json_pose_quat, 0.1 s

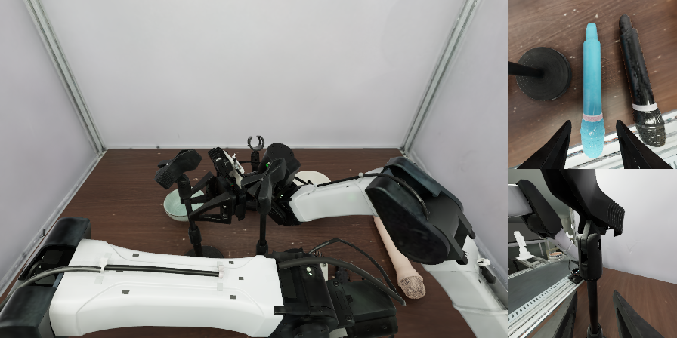R 258 123 208, -52 85 10, 85 52 -3, 48. L 108 -80 73, 37 -14 -92, -35 -94 0, 62. Camera -86 8 581, 77 -1 -63, -1 -100 0
{"right": {"position": [0.258, 0.123, 0.208], "rotation": [0.651, -0.340, -0.580, -0.352], "gripper": 0.048}, "left": {"position": [0.108, -0.080, 0.073], "rotation": [0.035, 0.964, -0.174, 0.196], "gripper": 0.062}}

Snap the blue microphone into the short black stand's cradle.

{"right": {"position": [0.257, 0.120, 0.211], "rotation": [0.651, -0.332, -0.584, -0.354], "gripper": 0.050}, "left": {"position": [0.120, -0.084, 0.035], "rotation": [0.025, 0.965, -0.172, 0.198]}}
